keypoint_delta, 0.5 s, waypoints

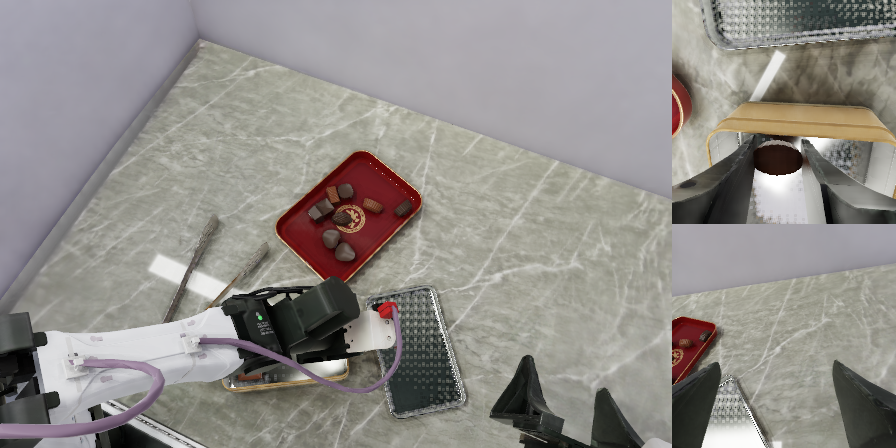R 251 541 42, 37 0 93, 92 18 -36, 89. L -19 743 136, 47 86 18, 11 14 -98, 37. Camera 773, -1 92 40, 100 1 0

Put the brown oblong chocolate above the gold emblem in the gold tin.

R500500500 L501448508528486499516479527
